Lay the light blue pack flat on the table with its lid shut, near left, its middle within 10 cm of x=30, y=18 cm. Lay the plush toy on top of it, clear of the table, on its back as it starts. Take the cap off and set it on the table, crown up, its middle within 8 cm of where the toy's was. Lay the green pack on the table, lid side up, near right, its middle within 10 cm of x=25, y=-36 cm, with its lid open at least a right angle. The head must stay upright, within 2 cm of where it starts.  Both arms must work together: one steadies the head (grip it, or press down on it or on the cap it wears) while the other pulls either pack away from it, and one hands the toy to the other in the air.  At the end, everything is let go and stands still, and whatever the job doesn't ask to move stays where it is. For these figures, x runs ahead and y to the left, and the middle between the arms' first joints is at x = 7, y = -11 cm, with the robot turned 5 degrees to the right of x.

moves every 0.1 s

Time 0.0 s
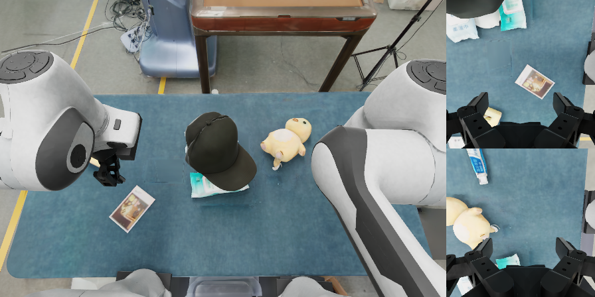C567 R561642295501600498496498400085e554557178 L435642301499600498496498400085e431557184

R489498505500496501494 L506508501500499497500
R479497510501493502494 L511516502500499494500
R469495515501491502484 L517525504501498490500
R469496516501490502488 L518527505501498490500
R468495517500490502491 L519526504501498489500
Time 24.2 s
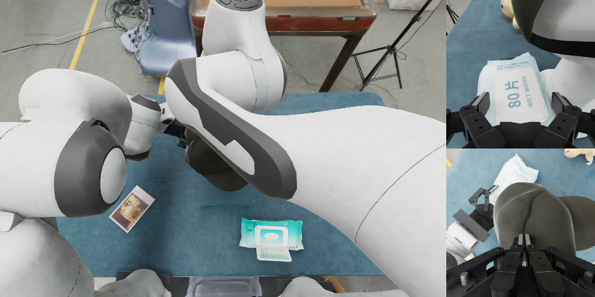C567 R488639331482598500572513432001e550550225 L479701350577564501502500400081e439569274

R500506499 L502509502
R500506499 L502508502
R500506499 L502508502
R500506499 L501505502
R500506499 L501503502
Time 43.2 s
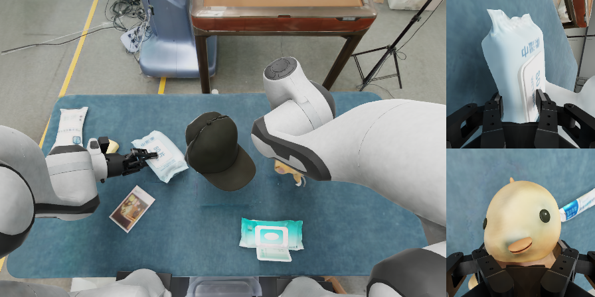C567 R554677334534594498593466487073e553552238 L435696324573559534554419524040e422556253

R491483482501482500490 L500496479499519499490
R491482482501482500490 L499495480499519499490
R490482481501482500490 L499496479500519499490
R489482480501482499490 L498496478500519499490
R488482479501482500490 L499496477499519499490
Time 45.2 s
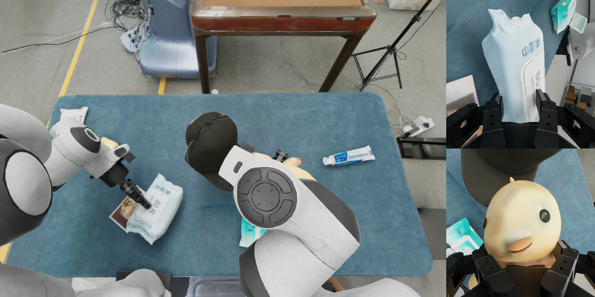C567 R524647293517592535549461578073e580562176 L434696285559559445543419459040e424559259

R480490483500485500490 L497502482499515500490
R471489478500482500490 L498509480499517500490
R472489478500482500490 L500514485499515500490
R474493483501482500490e523507508 L498519492499508500490
R473495485501482500490e520503512 L498519497
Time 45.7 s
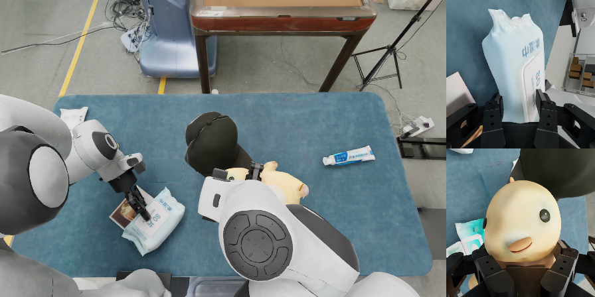C567 R510643284506591540521460589073e590566176 L433703278545559433533419451040e426561264

R472498487500482500490 L498515502
R471498489500483499490 L499511501
R470501492500483500490 L500506501
R469502492500482500490 L500505501
R469504493500482500490 L500505501
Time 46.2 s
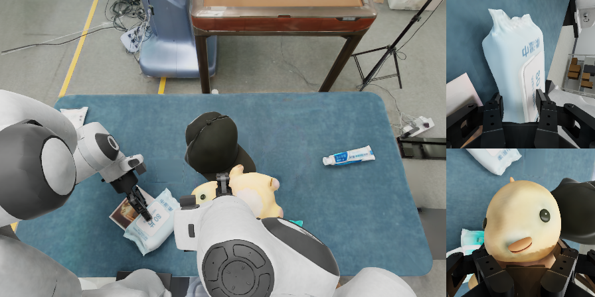C567 R494644278494591540490459591073e593564185 L433706278546558432532418452040e425564267

R471504495500483500490 L500504501
R481502498500490500490 L500504501
R485501499500492500490 L500504501
R485499498500490500490 L500504501
R482501496500490500490e498494518 L500504501
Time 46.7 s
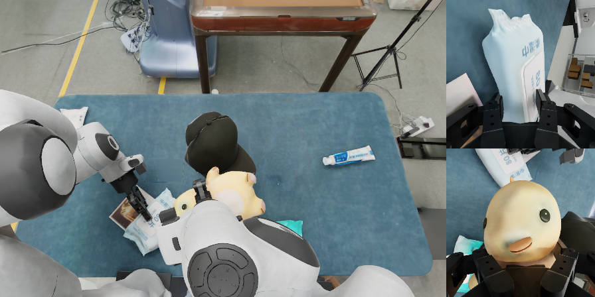C567 R484646276486591538471459587073e591560192 L433706278546558432532418452040e425564267

R486501498500493500490 L500504501
R489500499500494500490 L499504501
R491499500500495500490 L499504501
R493500500500495500490 L499504501
R492499499500496501490 L500504501
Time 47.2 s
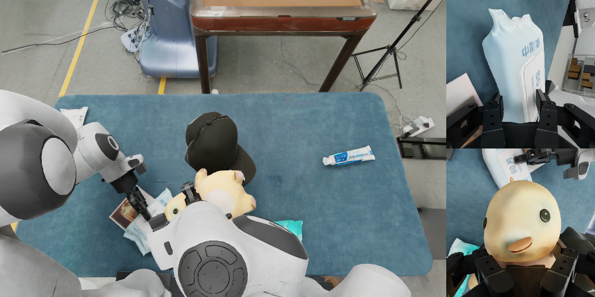C567 R480647275483592537462460583073e589558197 L433706278546558432532418452040e425564267

R492499499500496501490 L500504501
R492500499500496500490 L499504501
R495499500 L499504501
R498498501 L499504501
R500497501 L499504501
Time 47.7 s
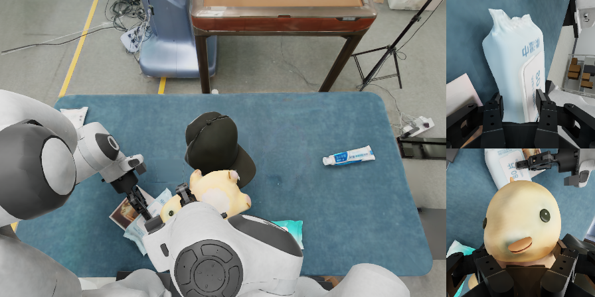C567 R477647275482592536459460582073e588557198 L433706278546558432532418452040e425564267

R500498500 L499504501
R500498500 L499504501
L499504501
L499504501
L499504501
L499504501
L499505501501500501516
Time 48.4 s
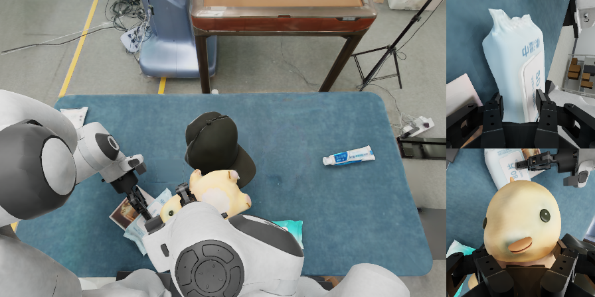C567 R477647275481591536459460582073e589557198 L433706278546558432532418452040e425564267

L499505501501500501516
L499505501501500501516
L501502499500500500510
L496493507
L491488513
